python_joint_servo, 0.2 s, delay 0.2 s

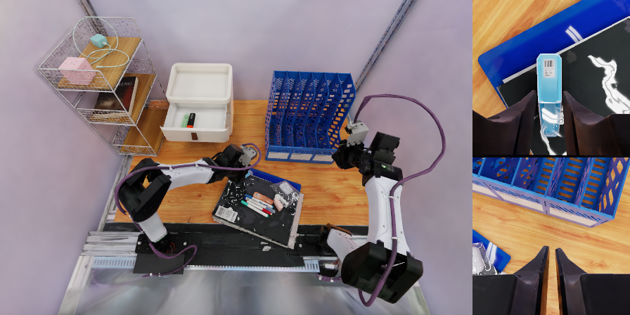R joints -21 59 51 -33 -29 -23, 294 -348 195, 78 21 -58, 26 -97 -1, 8. L joints -45 100 54 -4 5 0, 280 4 41, 39 -52 -76, -74 -67 7, 25. Camera -114 11 860, 51 2 -86, 2 -100 -1
right.servo_j([-0.368, 1.038, 0.891, -0.579, -0.514, -0.398])
right.gripper.move(0.008)
left.servo_j([-0.784, 1.745, 0.949, -0.071, 0.086, -0.001])
left.gripper.move(0.025)

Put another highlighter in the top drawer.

right.gripper.move(0.007)
left.servo_j([-0.777, 1.690, 1.068, -0.262, 0.083, 0.006])
left.gripper.move(0.000)
